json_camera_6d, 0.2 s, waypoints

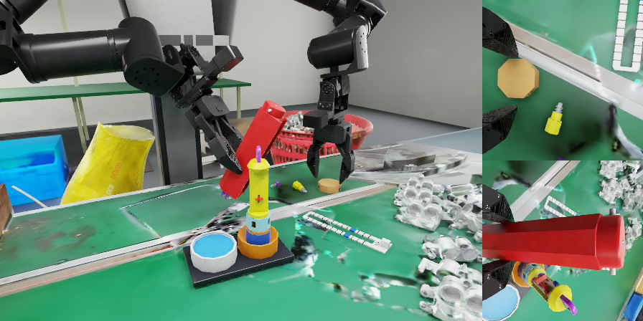R 5 13 622, 55 83 -2, -40 24 -88, 47. L 243 52 819, 2 94 35, -77 -21 60, 67. Camera 366, -2 -94 -34
{"right": {"position": [0.005, 0.013, 0.622], "rotation": [0.731, -0.493, -0.472, -0.405, 0.243, -0.882], "gripper": 0.047}, "left": {"position": [0.243, 0.052, 0.819], "rotation": [-0.639, 0.279, -0.717, -0.769, -0.210, 0.604], "gripper": 0.067}}

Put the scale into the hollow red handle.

{"right": {"position": [0.005, 0.013, 0.622], "rotation": [0.731, -0.494, -0.472, -0.404, 0.245, -0.882], "gripper": 0.031}, "left": {"position": [0.246, 0.035, 0.794], "rotation": [-0.537, 0.257, -0.803, -0.844, -0.158, 0.513], "gripper": 0.056}}
